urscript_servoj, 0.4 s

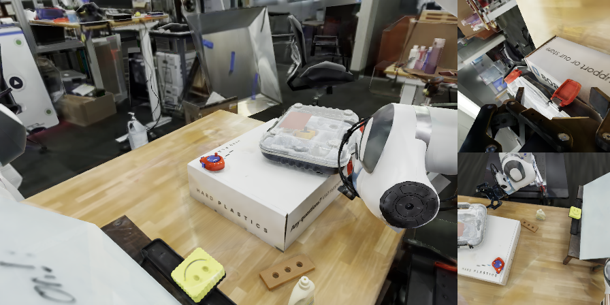R joints 25 13 -29 -163 -108 121 119, 335 -226 146, 28 -88 -38, 42 47 -78, 83. Camera 276 455 538, 47 -73 -50, -85 -53 -3
servoj([0.4429, 0.2279, -0.5050, -2.8365, -1.8919, 2.1057, 2.0734])
rq_move(3)

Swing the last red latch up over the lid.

servoj([0.3737, 0.3220, -0.5154, -2.7757, -1.9810, 2.1444, 2.1281])
rq_move(4)
